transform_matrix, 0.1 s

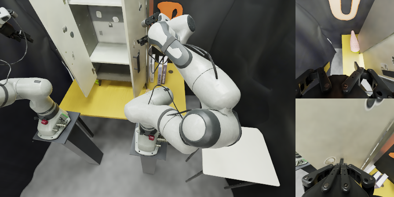R 377 -215 632, 42 73 -53, 87 -50 0, 0. L 347 541 585, 48 -2 -88, -1 -100 2, 88. Camera -384 -383 1105, 59 9 -80, 15 -99 0
right matrix: 0.265 0.866 0.424 0.377 0.459 -0.501 0.734 -0.215 0.848 0.000 -0.530 0.632; gripper: 0.000
left matrix: 0.878 -0.005 0.479 0.347 0.004 -1.000 -0.019 0.541 0.479 0.019 -0.878 0.585; gripper: 0.088

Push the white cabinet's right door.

right matrix: 0.295 0.830 0.474 0.375 0.436 -0.558 0.706 -0.184 0.850 -0.001 -0.527 0.631
